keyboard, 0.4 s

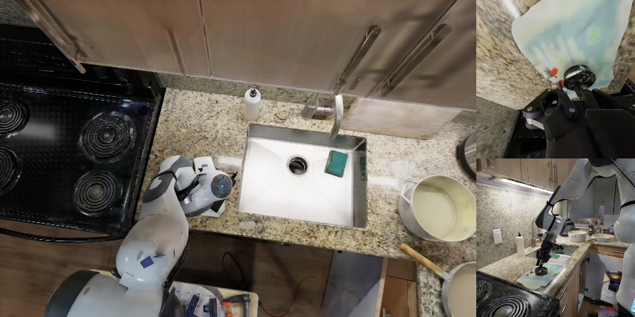R -181 1077 245, -40 88 25, -53 0 -85, 34. Camera 1131, 0 95 30, 100 0 0

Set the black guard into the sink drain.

> r10
